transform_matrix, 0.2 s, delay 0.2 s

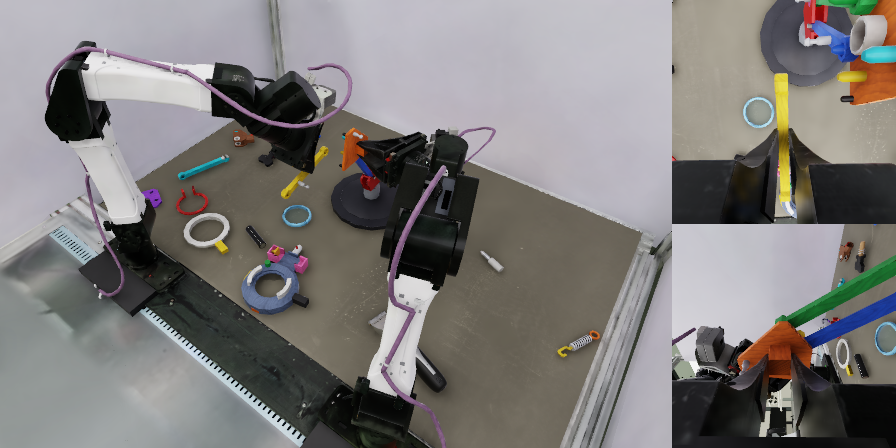R 380 -12 228, 25 97 0, 1 0 -100, 21. L 302 75 196, 69 -3 -72, -2 -100 2, 10. Camera -230 -399 776, 54 42 -73, 60 -80 -1
right matrix: 0.968 0.009 0.250 0.380 -0.250 -0.003 0.968 -0.012 0.009 -1.000 0.000 0.228; gripper: 0.021
left matrix: 0.720 -0.020 0.694 0.302 0.001 -1.000 -0.030 0.075 0.694 0.023 -0.719 0.196; gripper: 0.010

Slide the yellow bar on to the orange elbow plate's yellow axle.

right matrix: 0.968 0.010 0.252 0.380 -0.252 -0.002 0.968 -0.012 0.010 -1.000 0.000 0.228; gripper: 0.001
left matrix: 0.691 0.003 0.723 0.302 0.007 -1.000 -0.003 0.059 0.723 0.008 -0.691 0.211; gripper: 0.000
